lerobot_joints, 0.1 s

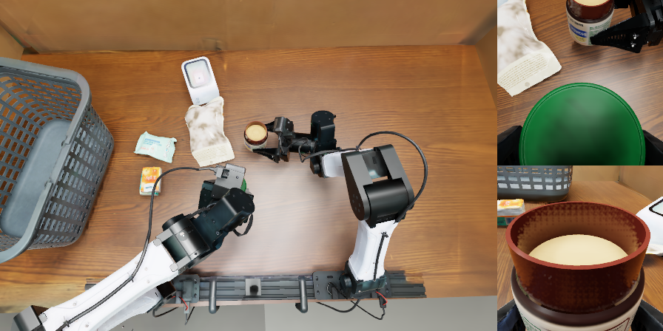R joints 10 123 52 44 -65 -27, 396 -21 80, 21 96 -18, 98 -21 1, 67. L joints -53 63 47 -37 -26 -28, 230 55 182, 68 -18 -71, -27 -96 -1, 68. Camera 52 18 902, 31 -1 -95, -2 -100 0
{"right_j1.pos": 9.9, "right_j2.pos": 123.1, "right_j3.pos": 52.2, "right_j4.pos": 43.6, "right_j5.pos": -65.0, "right_j6.pos": -26.5, "right_grip.pos": 68, "left_j1.pos": -53.3, "left_j2.pos": 63.0, "left_j3.pos": 47.3, "left_j4.pos": -36.9, "left_j5.pos": -25.9, "left_j6.pos": -27.6, "left_grip.pos": 68}

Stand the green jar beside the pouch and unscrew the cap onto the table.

{"right_j1.pos": 9.2, "right_j2.pos": 131.0, "right_j3.pos": 54.0, "right_j4.pos": 47.1, "right_j5.pos": -66.2, "right_j6.pos": -27.2, "right_grip.pos": 56, "left_j1.pos": -53.3, "left_j2.pos": 63.0, "left_j3.pos": 47.3, "left_j4.pos": -36.9, "left_j5.pos": -25.8, "left_j6.pos": -27.6, "left_grip.pos": 62}
